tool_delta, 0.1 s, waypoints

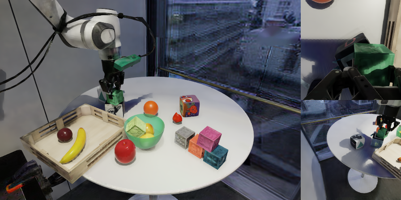R -162 381 739, 1 100 -1, -50 0 -86, 45. Camera 494, 0 48 88, 100 0 0

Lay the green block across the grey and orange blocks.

R500500500500500500460
